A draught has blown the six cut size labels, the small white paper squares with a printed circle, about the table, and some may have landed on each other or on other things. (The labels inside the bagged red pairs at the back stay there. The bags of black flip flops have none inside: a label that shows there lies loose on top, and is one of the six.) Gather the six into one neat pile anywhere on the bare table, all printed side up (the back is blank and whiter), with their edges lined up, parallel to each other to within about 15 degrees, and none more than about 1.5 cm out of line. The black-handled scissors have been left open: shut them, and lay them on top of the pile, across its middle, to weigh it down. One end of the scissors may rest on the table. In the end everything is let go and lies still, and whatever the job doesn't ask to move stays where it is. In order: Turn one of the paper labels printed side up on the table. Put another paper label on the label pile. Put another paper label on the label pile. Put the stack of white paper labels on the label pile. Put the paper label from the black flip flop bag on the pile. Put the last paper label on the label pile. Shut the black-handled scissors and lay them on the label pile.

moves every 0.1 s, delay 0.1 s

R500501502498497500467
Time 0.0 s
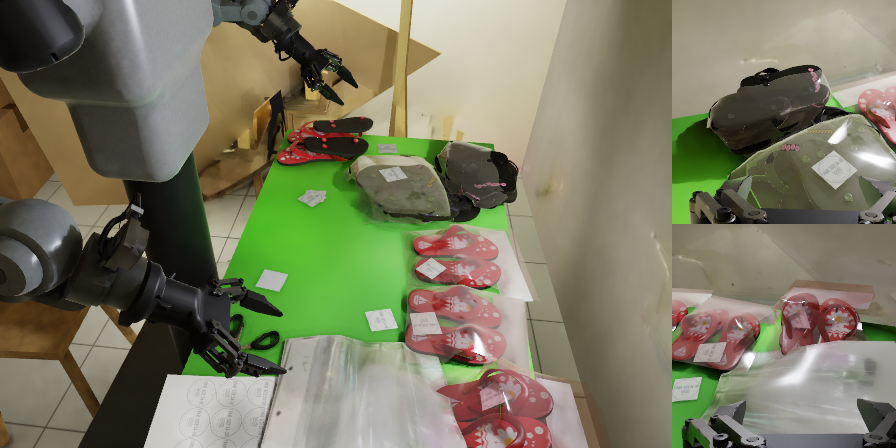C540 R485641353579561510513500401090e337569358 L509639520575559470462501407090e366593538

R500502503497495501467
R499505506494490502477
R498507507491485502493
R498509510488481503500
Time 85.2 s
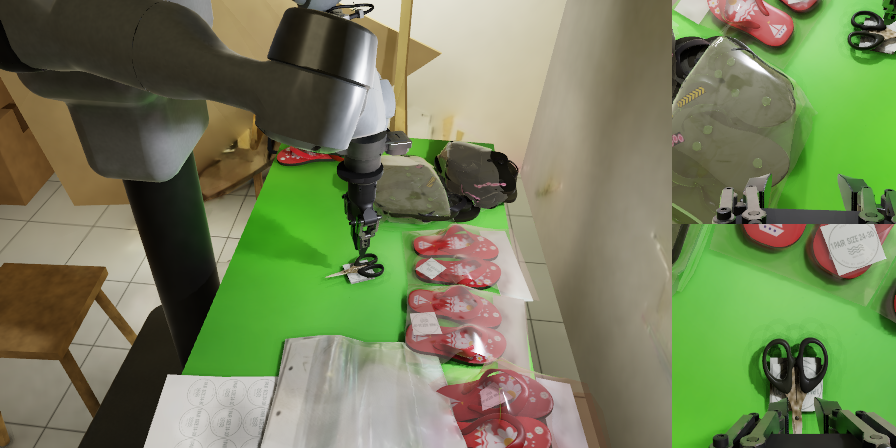C540 R510676433500600499535500406023e494556355 L505646491522596482416510446056e477504556

R476458473
R476463474
R479468477
R486478483
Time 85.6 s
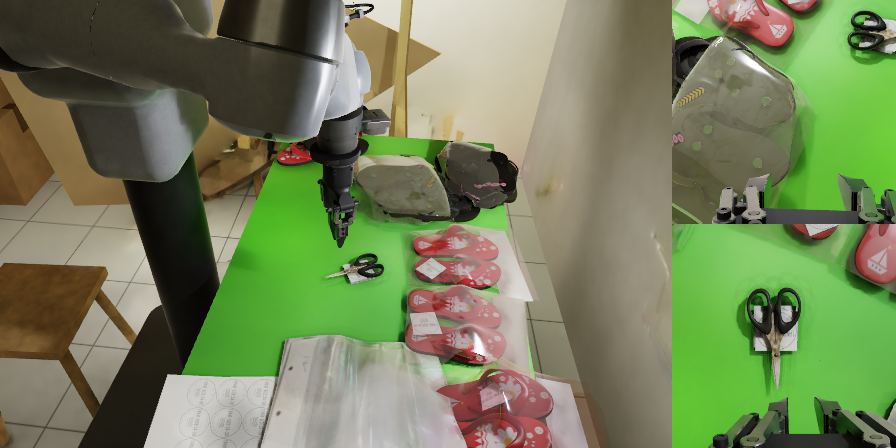C540 R499661423500600500535500406023e488546343 L505646491522596482416510446056e477504556

R492485488
R497493494
R500497498
R501499499
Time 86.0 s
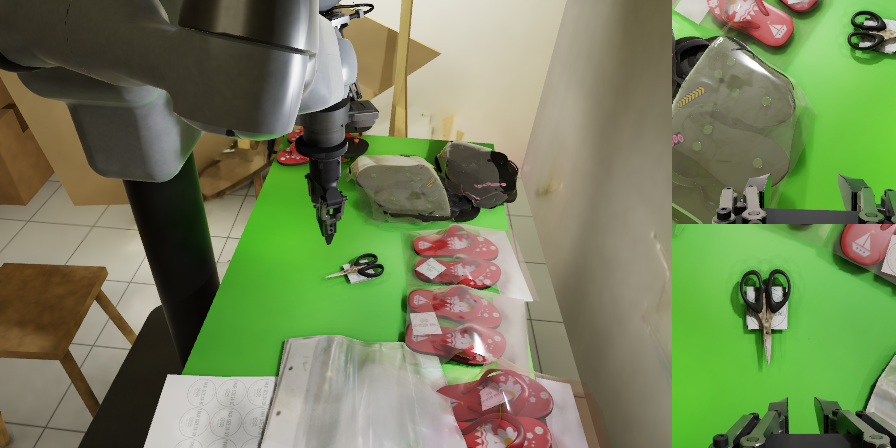C540 R496657419500600500535500406023e483542338 L505646491522596482416510446056e477504556

R501499499
R501499499
R502499499
hold
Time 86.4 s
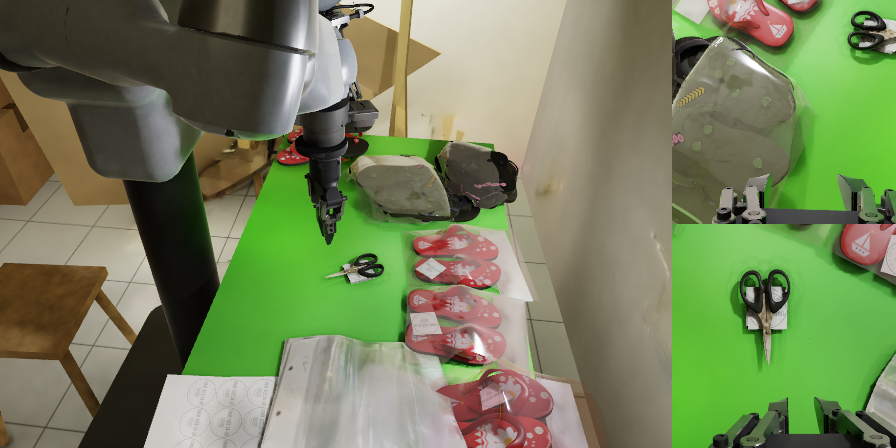C540 R496656419500600500535500406023e483542338 L505646491522596482416510446056e477504556

hold
hold
hold
hold
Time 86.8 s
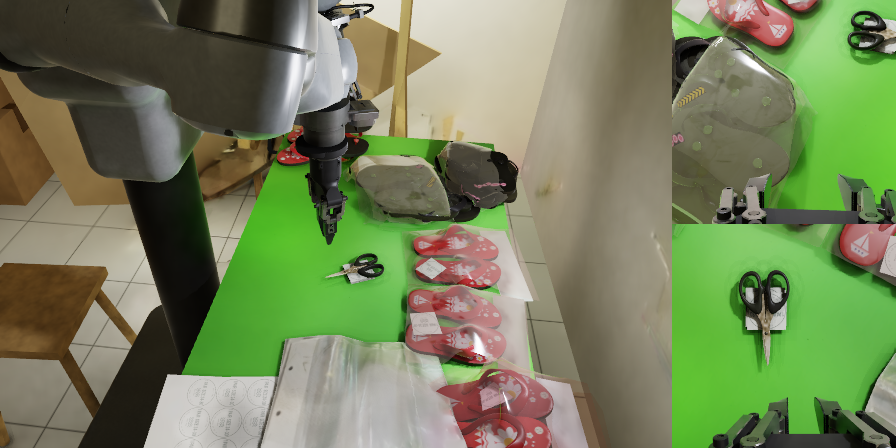C540 R496656419500600500535500406023e483542338 L505646491522596482416510446056e477504556

hold
hold
hold
hold
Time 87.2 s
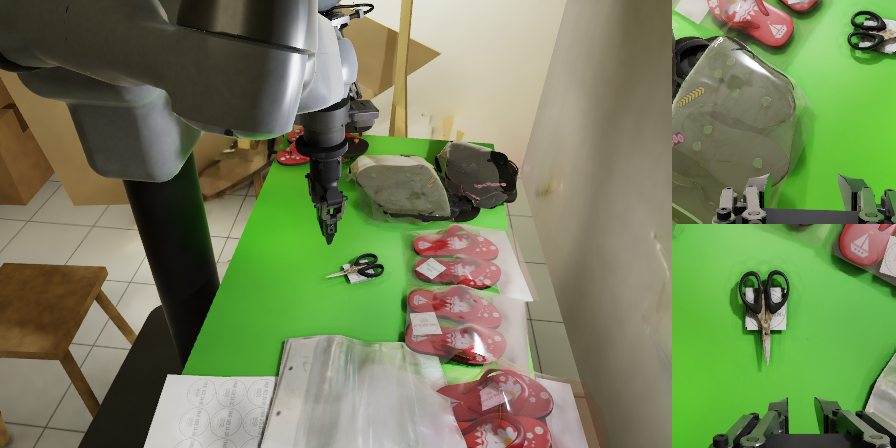C540 R496656419500600500535500406023e483542338 L505646491522596482416510446056e477504556

done
